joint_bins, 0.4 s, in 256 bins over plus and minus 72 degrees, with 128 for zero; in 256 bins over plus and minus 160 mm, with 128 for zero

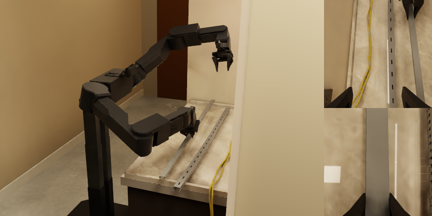R joints -75 30 80 -98 -79 24 63, 516 2 62, -1 51 -86, 100 2 0, 24. L joints -48 -140 47 49 83 -89 -12, 607 281 335, 15 -63 -76, -98 -1 -19, 54. Torso joints 85. Base. Camera 941 -1594 805, -32 88 -34, 94 34 0

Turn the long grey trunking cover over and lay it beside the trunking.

131 128 129 129 132 129 125 0 128 128 128 128 128 128 128 140 128 128 128 128
